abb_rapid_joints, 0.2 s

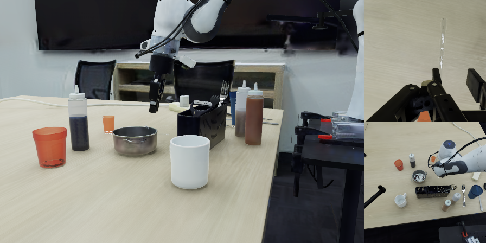R joints 18 37 6 -106 -5 154 8, 622 284 87, 15 9 -98, -32 95 3, 35. Camera 144 1145 257, 40 -89 -21, -91 -41 0
MoveAbsJ [18.4,37.3,5.9,-106.4,-5.2,154.0,7.6], vmax, fine, tool0;
g_MoveTo 35.2;

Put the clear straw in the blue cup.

MoveAbsJ [20.8,41.7,3.5,-101.7,-6.9,153.6,10.2], vmax, fine, tool0;
g_MoveTo 34.7;
